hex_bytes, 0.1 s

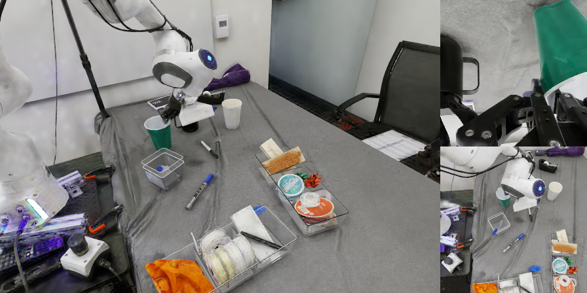R -231 473 886, -53 76 38, -71 -15 -69, 9. Camera 610, -3 57 82, 100 6 0

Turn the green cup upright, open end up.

800800800800800800FF9
